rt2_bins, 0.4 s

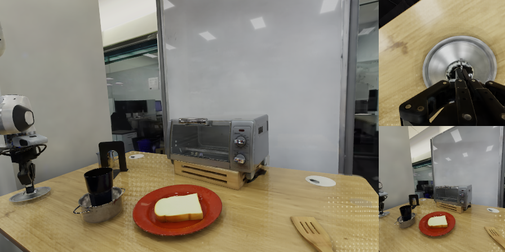R 395 376 30, -1 -1 -100, 56 83 -2, 3. Camera 80 -468 326, 88 45 -14, 45 -89 -6

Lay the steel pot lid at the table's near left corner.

0 128 128 129 128 128 128 255
